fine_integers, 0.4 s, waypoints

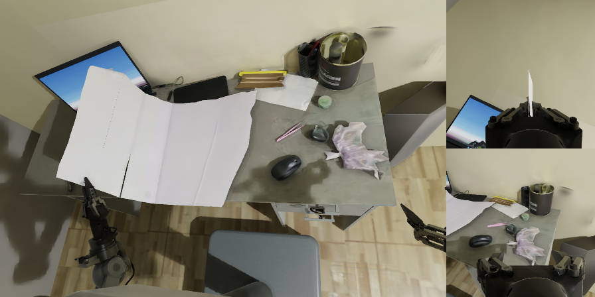R 300 -436 235, 74 33 -58, 41 -91 -1, 89. L 324 404 211, 84 22 50, 2 -93 38, 9. Camera 157 -201 850, 37 27 -89, 9 -96 -26
29964,-43649,23477,-25761,-5410,-13183,8940,32439,40417,21094,14038,5131,25703,929

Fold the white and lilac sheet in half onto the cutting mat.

29964,-43649,23477,-25761,-5410,-13183,8940,32998,35995,23859,14613,2188,27003,0
